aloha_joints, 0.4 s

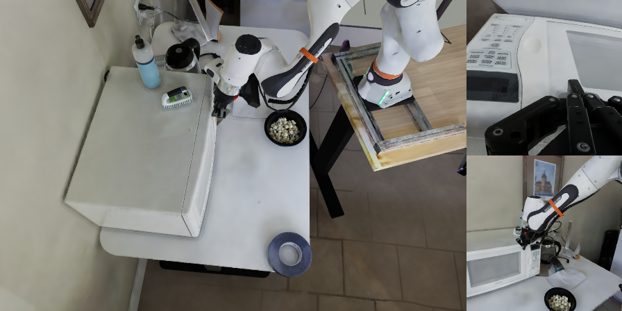R joints 9 22 -3 -110 -10 150 25, 694 71 280, 29 -6 -95, 19 98 0, 0. Camera 782 720 1275, -10 -43 -90, -97 23 0
[0.157, 0.379, -0.044, -1.921, -0.180, 2.612, 0.433, 0.00]

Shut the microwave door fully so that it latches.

[0.194, 0.241, -0.065, -2.085, -0.244, 2.674, 0.502, 0.17]
